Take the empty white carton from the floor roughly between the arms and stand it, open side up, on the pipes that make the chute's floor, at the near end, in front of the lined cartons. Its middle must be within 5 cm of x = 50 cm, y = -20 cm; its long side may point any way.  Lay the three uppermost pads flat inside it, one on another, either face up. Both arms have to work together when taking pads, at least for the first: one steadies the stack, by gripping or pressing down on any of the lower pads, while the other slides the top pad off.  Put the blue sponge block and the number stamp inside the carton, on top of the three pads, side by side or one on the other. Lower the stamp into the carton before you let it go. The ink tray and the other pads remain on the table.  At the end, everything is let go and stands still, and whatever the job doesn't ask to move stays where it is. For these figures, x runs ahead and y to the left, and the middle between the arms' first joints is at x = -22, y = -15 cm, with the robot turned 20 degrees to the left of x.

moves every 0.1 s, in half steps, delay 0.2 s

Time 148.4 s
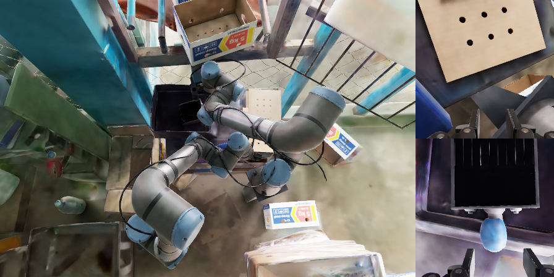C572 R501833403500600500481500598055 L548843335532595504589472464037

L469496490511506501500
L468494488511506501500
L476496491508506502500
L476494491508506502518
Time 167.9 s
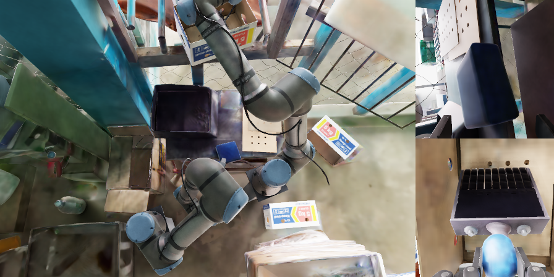C572 R494738456497599509534510407037 L515850330523547585487588454087

R479520488
R485514491
R489518495
R493522497
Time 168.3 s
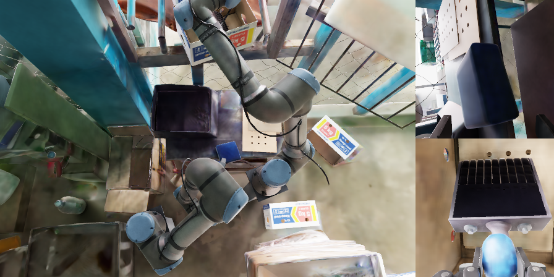C572 R491741454497600509534510407037 L515850330523547585487588454087

R495526497
R494526495
R494526495
R492530494
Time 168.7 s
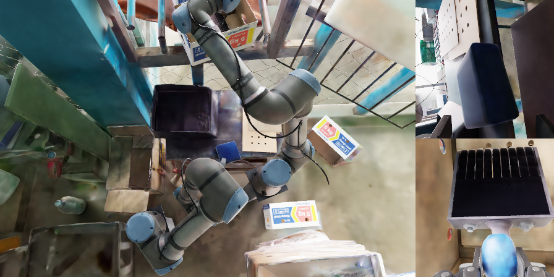C572 R489745454497599509534510407037 L515850330523547585487588454087

R495518497
R495520497
R495520497
R491530496
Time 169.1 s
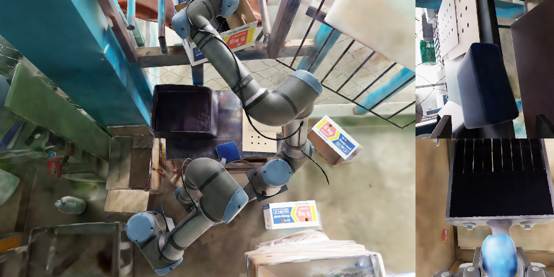C572 R487750453497600509534510407037 L515850330523547585487588454087

R495518496
R497518497
R499518497
R496522498498500499490
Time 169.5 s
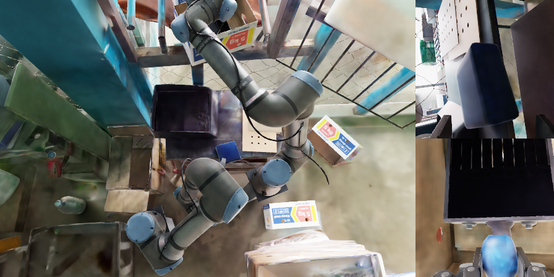C572 R486754453497600509534510407037 L515850330523547585487588454087

R495520497
R496512498
R496516498496500498490
R501514498
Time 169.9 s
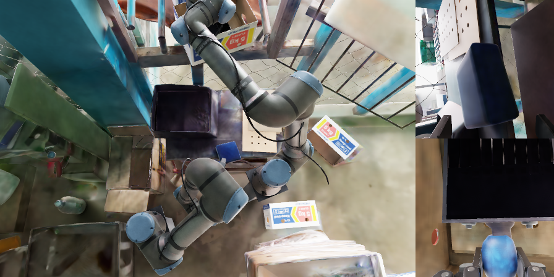C572 R485758452497600509534509407037 L515850330523547585487588454087

R499518497494502499490
R500518500
R500512500496502500490
R500514500496500498490
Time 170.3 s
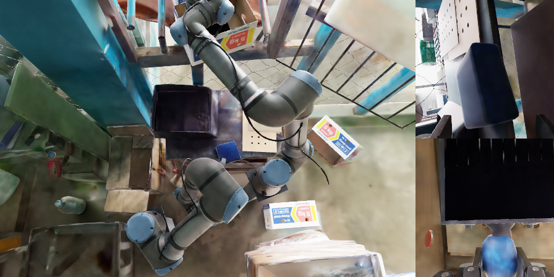C572 R485760452498600507534507406037 L515850330523547585487588454087

R500514500
R500510500
R500510500496500498490
R500510500
